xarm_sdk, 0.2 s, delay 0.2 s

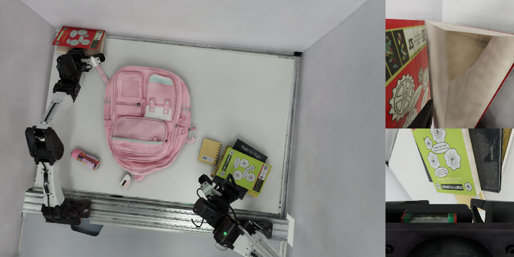R 206 -260 154, 65 -13 -75, -59 52 -61, 66. L 707 420 26, 86 8 -50, -49 -8 -87, 37. Camera 357 -126 1174, 4 1 -100, 10 -99 -1
right.set_servo_cartesian([206.2, -259.5, 154.3, -140.6, 15.4, -119.0])
right.set_gripper_position(585)
left.set_servo_cartesian([707.0, 419.9, 25.6, -120.0, -1.7, -83.8])
left.set_gripper_position(332)

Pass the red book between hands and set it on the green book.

right.set_servo_cartesian([229.2, -207.3, 167.3, -161.3, 32.0, -132.2])
right.set_gripper_position(586)
left.set_servo_cartesian([721.7, 414.5, 35.4, -114.4, 0.5, -90.1])
left.set_gripper_position(0)
